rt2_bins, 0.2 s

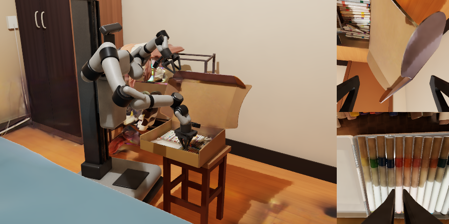R 439 -100 46, 0 2 -100, 95 -30 0, 10. L 279 236 358, 57 -3 -82, 4 100 -1, 89. Camera 894 -1666 829, -31 89 -34, 94 33 0

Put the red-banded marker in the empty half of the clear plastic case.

0 128 128 125 128 128 128 225 128 128 128 128 128 128 2
